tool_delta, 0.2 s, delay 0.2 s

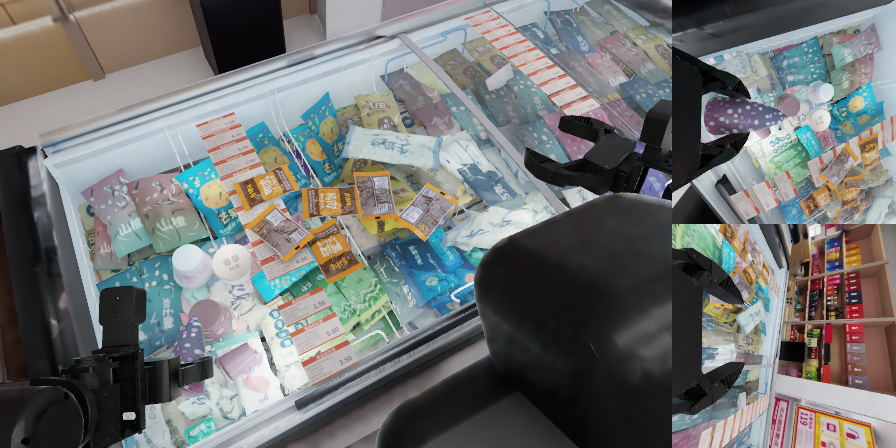R 334 585 523, -65 26 71, 74 0 67, 94. L -231 746 181, 15 92 37, 98 -17 4, 58. Camera 757, 0 86 51, 100 0 0

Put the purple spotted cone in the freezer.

L469483538500502488493
